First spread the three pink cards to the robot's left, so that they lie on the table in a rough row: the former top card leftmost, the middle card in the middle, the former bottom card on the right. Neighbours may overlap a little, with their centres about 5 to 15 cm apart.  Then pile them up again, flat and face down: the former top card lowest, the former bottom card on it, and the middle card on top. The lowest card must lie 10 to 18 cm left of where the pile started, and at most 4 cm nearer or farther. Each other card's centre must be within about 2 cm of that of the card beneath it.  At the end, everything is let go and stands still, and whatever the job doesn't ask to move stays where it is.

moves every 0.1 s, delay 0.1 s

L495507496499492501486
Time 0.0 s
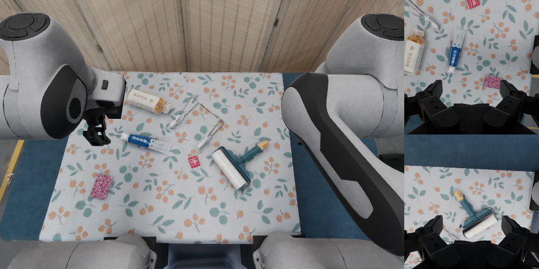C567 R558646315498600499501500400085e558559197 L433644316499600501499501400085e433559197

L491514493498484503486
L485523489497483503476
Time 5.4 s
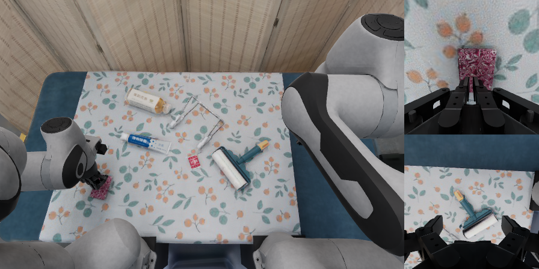C567 R558646315498600500501500400085e558559197 L398714289494596472598500479007e422555252

L499505500
L499505500
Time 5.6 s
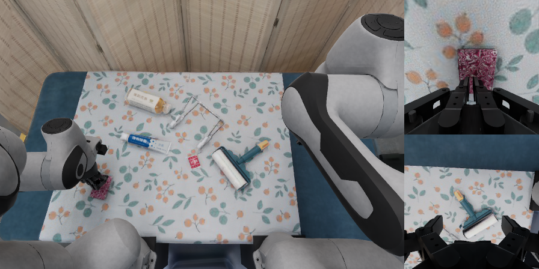C567 R558646315498600500501500400085e558559197 L398715289494596472598500479007e421555253

L499505500
L499506500
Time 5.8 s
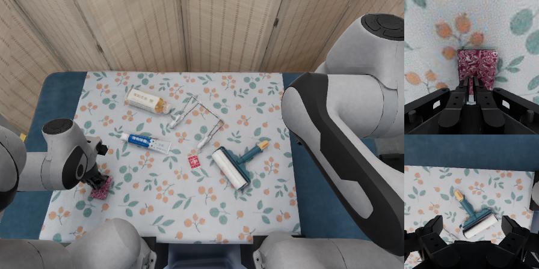C567 R558646315498600500501500400085e558559197 L398716289494596472598500479007e421555254

L499505501
L499505501
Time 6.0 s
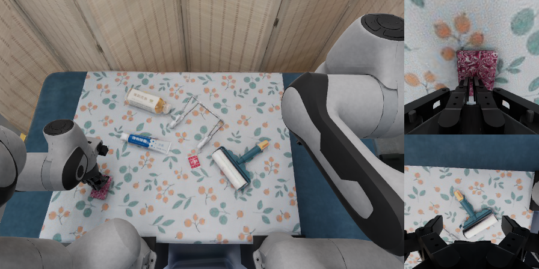C567 R558646315498600500501500400085e558559197 L398717289494596472598501479007e420556255

L500500500
hold
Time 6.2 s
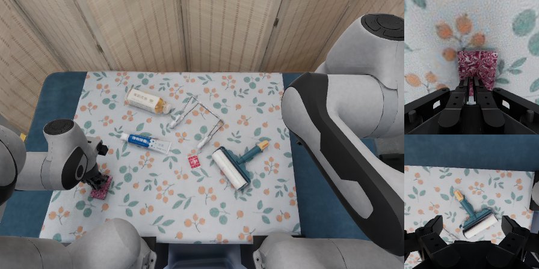C567 R558646315498600500501500400085e558559197 L398717289493596472598501479007e420556255

L500499500
hold
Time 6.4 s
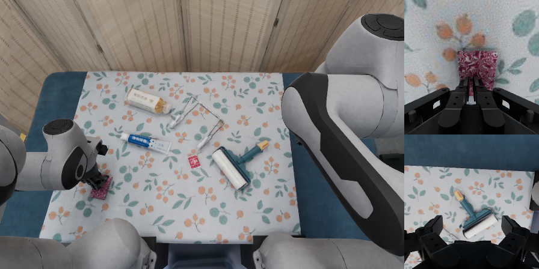C567 R558646315498600500501500400085e558559197 L398717289494596472598501480007e420556255

hold
L500500499
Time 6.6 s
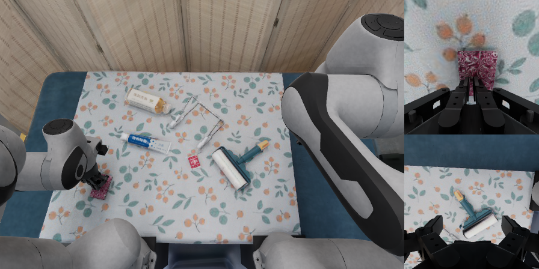C567 R558646315498600500501500400085e558559197 L398717289494596472598501480007e420556255

L500501499
L495502499
L489502500
L480502500
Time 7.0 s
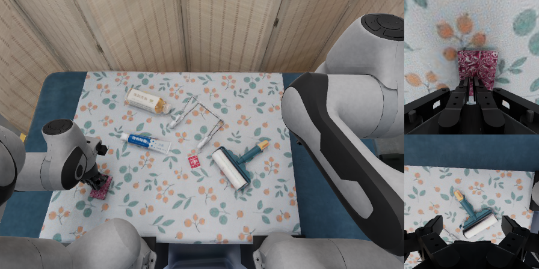C567 R558646315498600500501500400085e558559197 L397717289494596472598500480007e420556255

L475502501
L476503500
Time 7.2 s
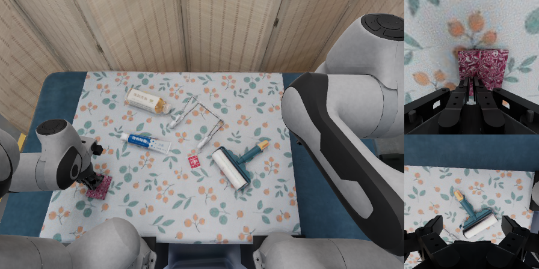C567 R558646315498600500501500400085e558559197 L393717289494596472598500480007e418556255

L479504500
L484504500
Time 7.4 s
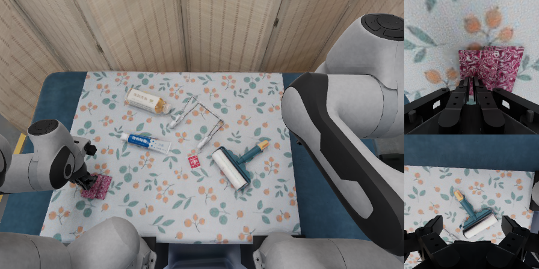C567 R558646315498600500501500400085e558559197 L387717289494596472598500480007e416557256

L486503500
L488503500
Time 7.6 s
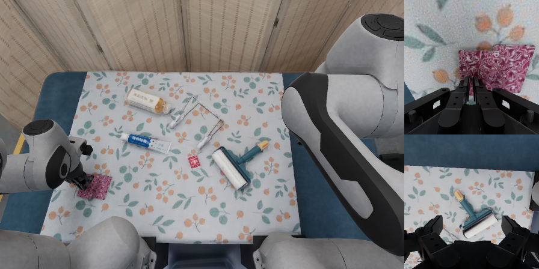C567 R558646315498600500501500400085e558559197 L385717289494596472598501480007e415557256

L489504500
L484503500
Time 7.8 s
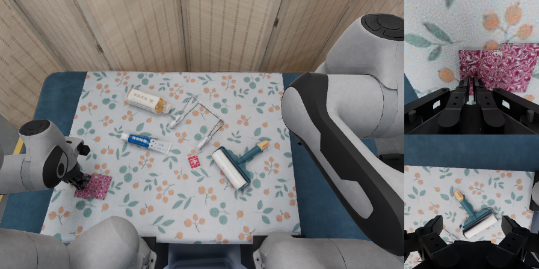C567 R558646315498600500501500400085e558559197 L382718289494596472598500480007e414558256

L478502501
L470502500
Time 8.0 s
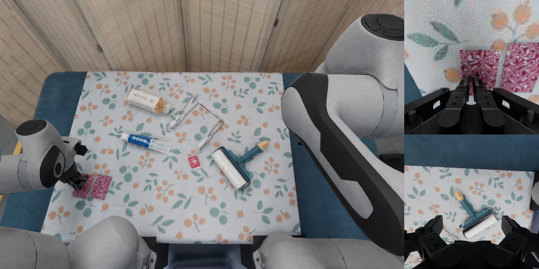C567 R558646315498600500501500400085e558559197 L379718289494596472598500480007e412558257

L465502500
L473502500
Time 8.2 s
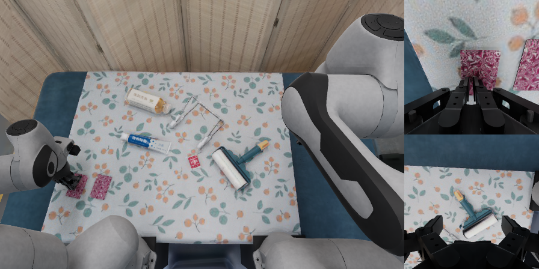C567 R558646315498600500501500400085e558559197 L373718289494596472598500480007e410559258

L476502500
L479502501
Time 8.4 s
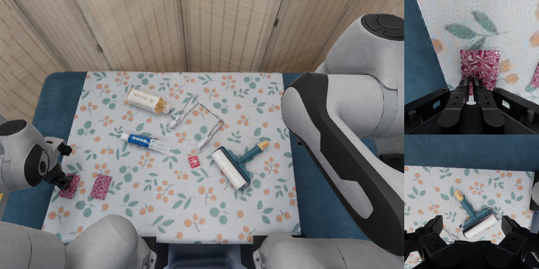C567 R558646315498600500501500400085e558559197 L366718289494596472598501479007e407560258

L477502500
L485502500
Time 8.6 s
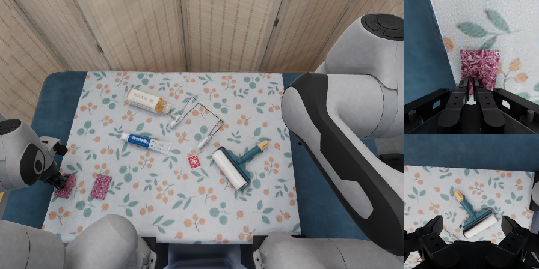C567 R558646315498600500501500400085e558559197 L362718290494596472598501480007e406561259

L491502500
L492502501
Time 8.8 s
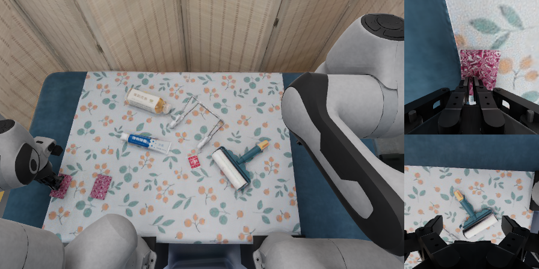C567 R558646315498600500501500400085e558559197 L360718289494596472598500480007e405561259

L492502500
L496499500
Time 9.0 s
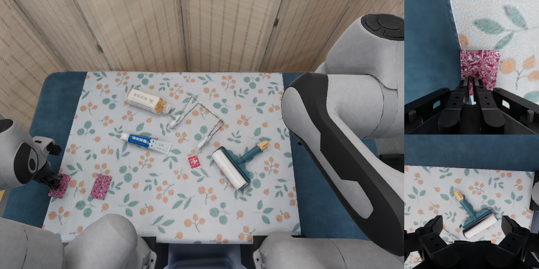C567 R558646315498600500501500400085e558559197 L358718290494596472598500480007e404562259

L500497500
L500490500
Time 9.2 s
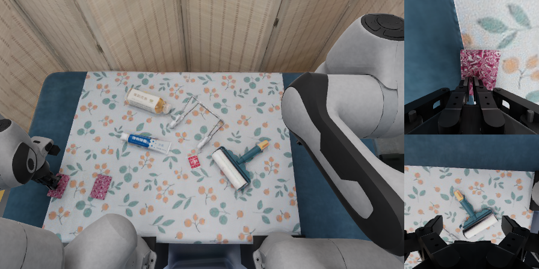C567 R558646315498600500501500400085e558559197 L357718290494596472598500480007e404562259

L500485500
L501489499
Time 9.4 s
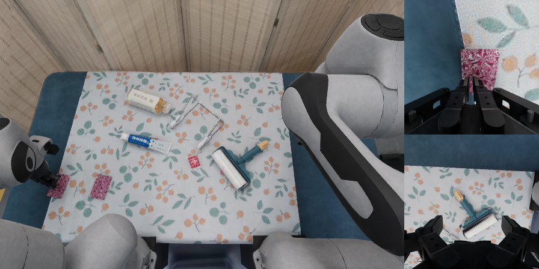C567 R558646315498600500501500400085e558559197 L357715290494596472598500480007e406561258

L501497499
L501503499
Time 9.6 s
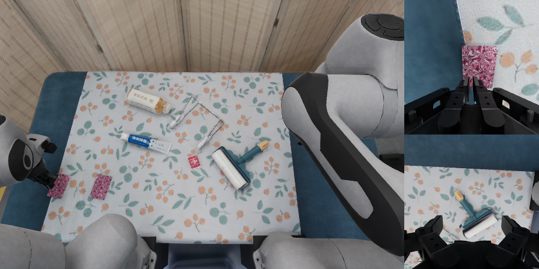C567 R558646315498600500501500400085e558559197 L358713290494596472598500480007e407559256

L499502501
hold
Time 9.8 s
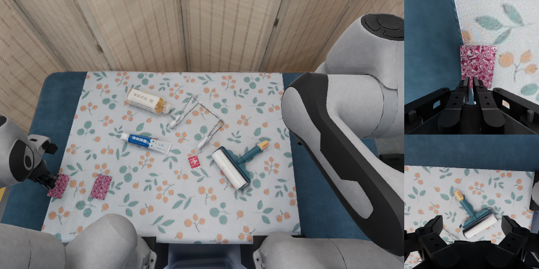C567 R558646315498600500501500400085e558559197 L358713290494596472598500480007e407560256

hold
hold
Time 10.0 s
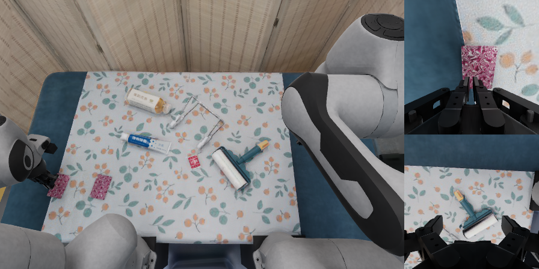C567 R558646315498600500501500400085e558559197 L358714290494596472598500480007e407560256

hold
hold
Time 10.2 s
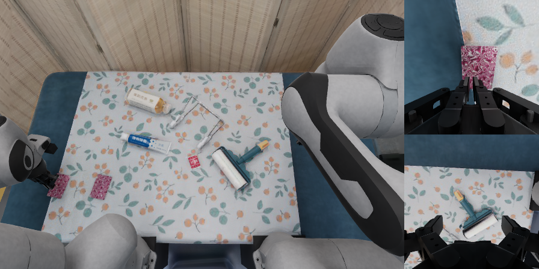C567 R558646315498600500501500400085e558559197 L357714290494596472598500480007e407560257

L509500499
L518500499
L531499499
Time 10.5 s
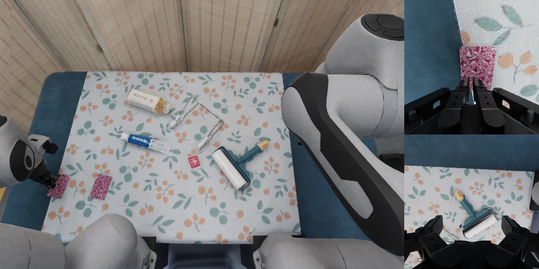C567 R558646315498600500501500400085e558559197 L361714289494596472598500480007e408559256

L536498499
L529498499
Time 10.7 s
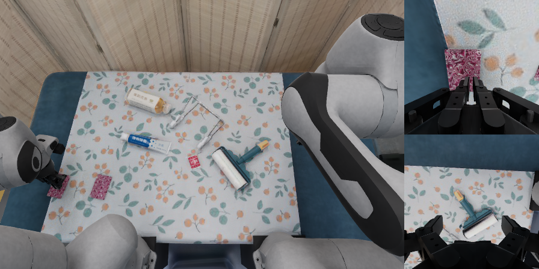C567 R558646315498600500501500400085e558559197 L368714289494596472598500479007e411558255

L527499498
L529499498
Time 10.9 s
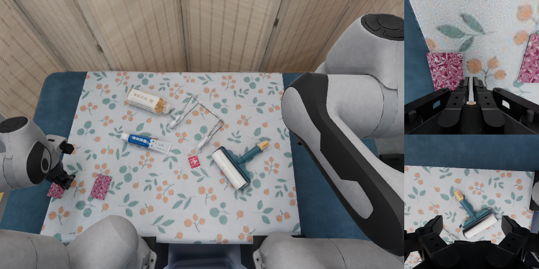C567 R558646315498600500501500400085e558559197 L373714289494596472598500480007e413557254

L529499498
L530498499
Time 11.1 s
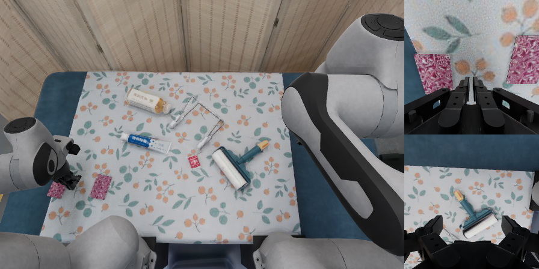C567 R558646315498600500501500400085e558559197 L378714289494596472598500479007e415556254

L526498499
L528499499
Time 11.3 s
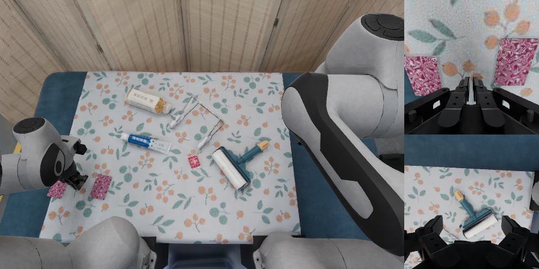C567 R558646315498600500501500400085e558559197 L385714289494596472598500479007e418555253

L517499499
L511499499
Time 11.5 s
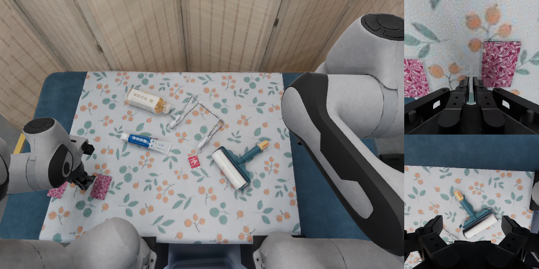C567 R558646315498600500501500400085e558559197 L389714289494596472598500479007e419555252

L511499499
L515499499
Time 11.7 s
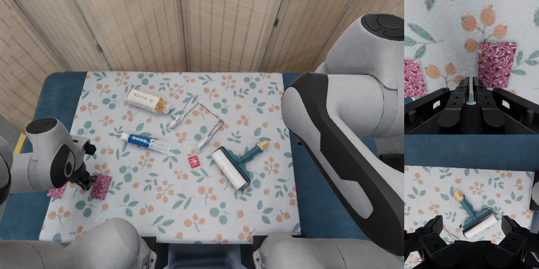C567 R558646315498600500501500400085e558559197 L390714288494596472598500479007e420555252

L514499500
L509499499
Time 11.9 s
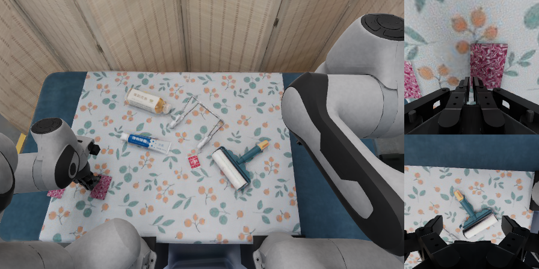C567 R558646315498600500501500400085e558559197 L394714288494596472598500479007e421555252

L508499499
L508499499
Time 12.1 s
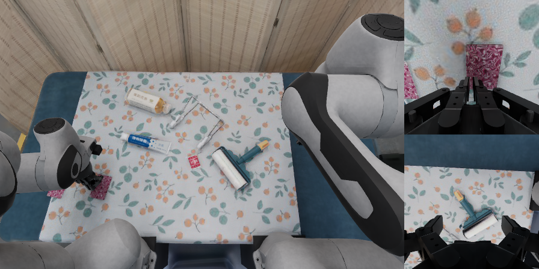C567 R558646315498600500501500400085e558559197 L395714288494596472598500479007e422554251

L508499500
L508499499
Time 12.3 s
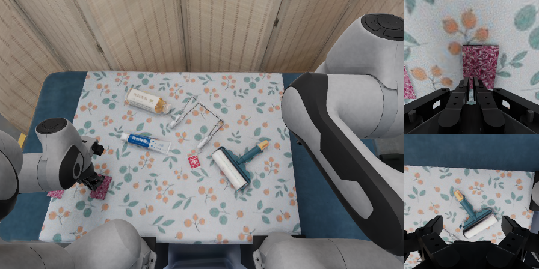C567 R558646315498600500501500400085e558559197 L397714288494596472598500479007e423554251

L505499499
L503499499
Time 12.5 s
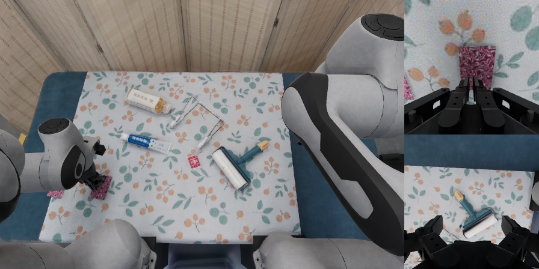C567 R558646315498600500501500400085e558559197 L398714288494596472598500479007e423554251

hold
hold
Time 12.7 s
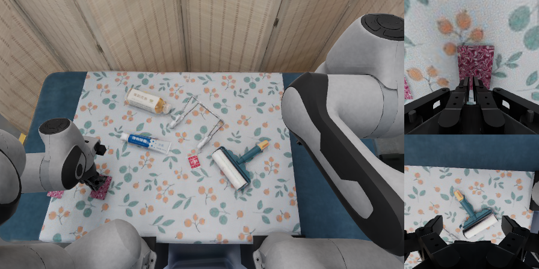C567 R558646315498600500501500400085e558559197 L398714288494596472598500479007e423554251

L500504500501501500500
L498509500
L498512499
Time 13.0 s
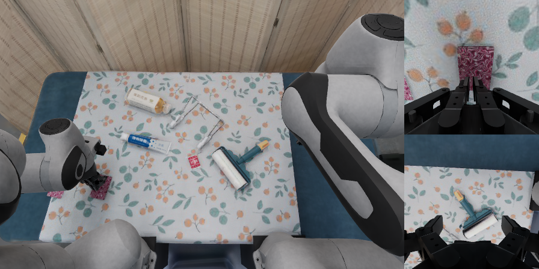C567 R558646315498600500501500400085e558559197 L398714288494596473598500479007e422554252

L498510500
L493504501
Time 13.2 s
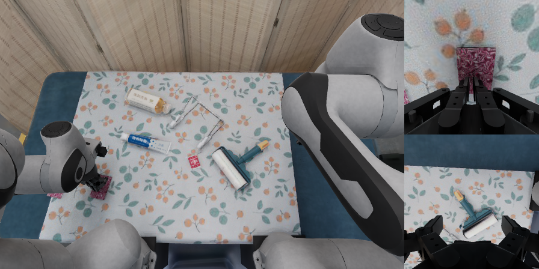C567 R558646315498600500501500400085e558559197 L398717288494596473598500479007e420555254

L488502501
L481502500
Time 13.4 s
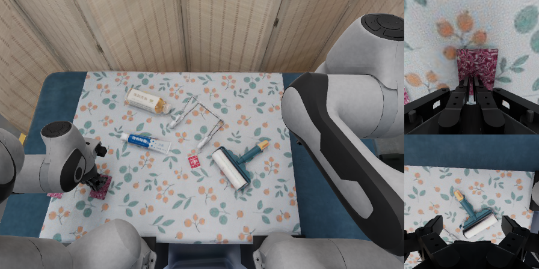C567 R558646315498600500501500400085e558559197 L396717288494596473598501479007e419556255

L476502500
L476502499
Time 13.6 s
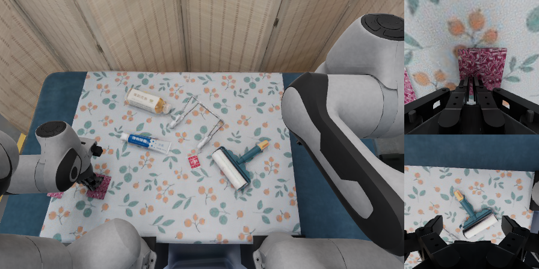C567 R558646315498600500501500400085e558559197 L392717289494596473598501479007e418556255

L478502499
L484502499
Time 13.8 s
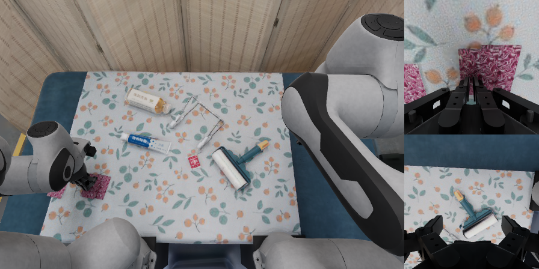C567 R558646315498600500501500400085e558559197 L386717289494596473598500479007e416557256

L487502499
L488502499
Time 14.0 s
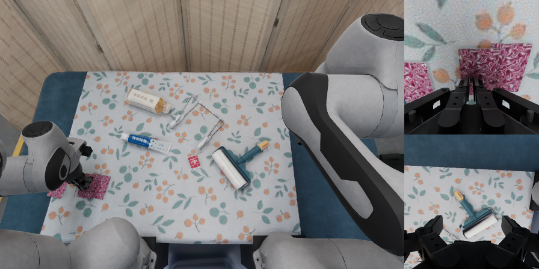C567 R558646315498600500501500400085e558559197 L384718289494596473598500479007e414557256

L488502499
L488503499
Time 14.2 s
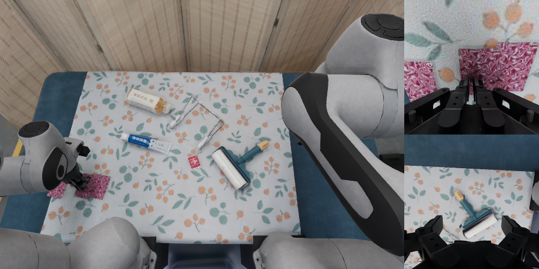C567 R558646315498600500501500400085e558559197 L382718289494596473598501479007e414558256

L488503499
L490502500
